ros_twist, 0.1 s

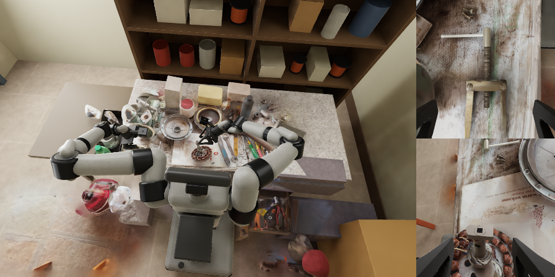R 361 32 131, -22 76 -61, 94 0 -35, 49. L 323 354 122, 2 -37 -93, -100 -1 -2, 82. Camera -199 -32 1178, 48 2 -88, 7 -100 2

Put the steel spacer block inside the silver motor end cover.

right_twist: {linear: {x: -0.002, y: 0.002, z: -0.004}, angular: {x: 0.00, y: 0.00, z: 0.00}}
right_gripper: {position: 0.049}
left_twist: {linear: {x: 0.000, y: 0.000, z: 0.000}, angular: {x: 0.00, y: 0.00, z: 0.00}}
left_gripper: {position: 0.083}
